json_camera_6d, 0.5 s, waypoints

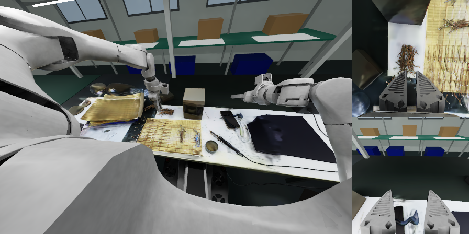R 437 -132 646, 16 -15 97, 99 5 -16, 119. L -124 -63 748, 9 65 76, -11 76 -64, 32. Base. Head 11 49. Camera 569, -9 -65 -75
{"right": {"position": [0.437, -0.132, 0.646], "rotation": [0.022, -0.987, -0.158, 0.986, 0.047, -0.158], "gripper": 0.119}, "left": {"position": [-0.124, -0.063, 0.748], "rotation": [0.990, 0.031, -0.139, -0.113, 0.761, -0.639], "gripper": 0.032}, "base": [0.000, 0.000, 0.000], "head": [0.189, 0.863]}

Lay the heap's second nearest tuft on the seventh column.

{"right": {"position": [0.437, -0.132, 0.646], "rotation": [0.022, -0.987, -0.158, 0.986, 0.047, -0.158], "gripper": 0.120}, "left": {"position": [-0.125, -0.063, 0.750], "rotation": [0.992, 0.019, -0.127, -0.097, 0.758, -0.645], "gripper": 0.033}, "base": [0.000, 0.000, 0.000], "head": [0.189, 0.860]}
